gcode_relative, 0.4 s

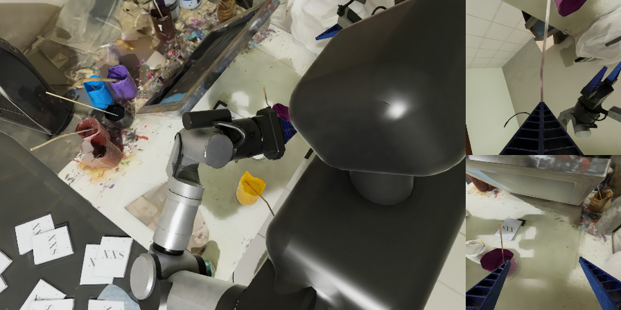R 244 -421 240, 77 30 -57, 37 -93 -1, 103. L 163 -169 259, -41 -75 -52, 73 -61 31, 2. Camera 101 195 958, 20 -29 -94, -82 -58 0

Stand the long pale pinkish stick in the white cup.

T2 G91 G1 X14.5 Y3.2 Z-46.0 A0.0 B-0.1 C0.0 S0.0
